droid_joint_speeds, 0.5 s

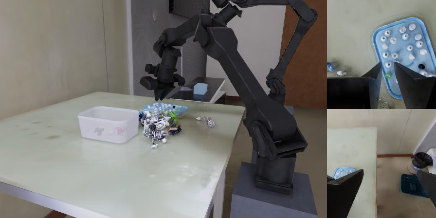R joints -1 71 74 -44 0 0, 355 -314 282, 76 -2 -65, -2 -100 0, 86. L joints -41 140 128 -59 -7 -17, 424 -37 60, 31 -11 -94, -39 -92 -3, 19. Camera 27 793 280, 40 -87 -28, -91 -42 0

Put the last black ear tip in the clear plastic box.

[0.00, 0.00, 0.00, 0.00, 0.00, 0.00, 0.00, -0.23, 0.04, -0.03, 0.12, -0.06, -0.12, 0.78]
